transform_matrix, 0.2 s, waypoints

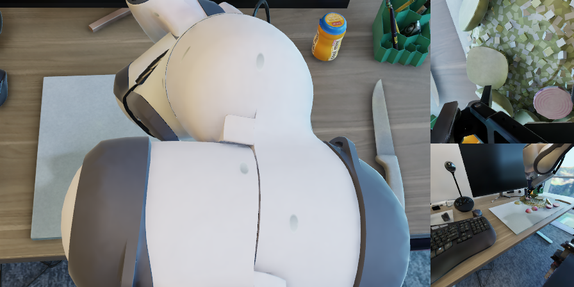R 724 -112 86, 8 -45 -89, 18 88 -43, 89. Camera 152 -2 861, 54 -7 -84, -3 -100 6
matrix: -0.979 0.185 0.080 0.724 0.130 0.885 -0.448 -0.112 -0.154 -0.428 -0.891 0.086; gripper: 0.089

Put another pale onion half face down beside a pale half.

matrix: -0.969 -0.183 -0.168 0.677 -0.129 0.948 -0.291 -0.149 0.212 -0.261 -0.942 0.094; gripper: 0.088
